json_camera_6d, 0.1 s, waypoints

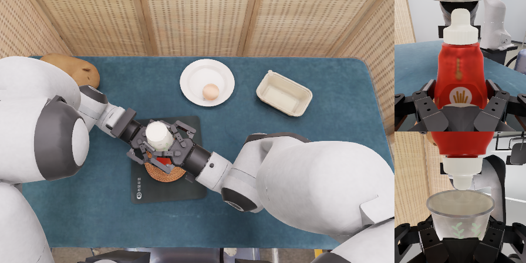R -114 8 688, -85 -52 3, -51 81 -31, 57. L -105 68 825, 84 54 2, -51 81 -30, 73. Camera 876, 0 -35 -94
{"right": {"position": [-0.114, 0.008, 0.688], "rotation": [-0.137, 0.277, 0.951, -0.506, 0.806, -0.307], "gripper": 0.057}, "left": {"position": [-0.105, 0.068, 0.825], "rotation": [0.176, -0.246, -0.953, -0.510, 0.806, -0.302], "gripper": 0.073}}

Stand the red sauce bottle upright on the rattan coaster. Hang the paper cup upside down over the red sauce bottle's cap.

{"right": {"position": [-0.115, 0.012, 0.698], "rotation": [-0.139, 0.278, 0.951, -0.504, 0.807, -0.309], "gripper": 0.058}, "left": {"position": [-0.105, 0.068, 0.825], "rotation": [0.174, -0.247, -0.953, -0.509, 0.806, -0.302], "gripper": 0.033}}
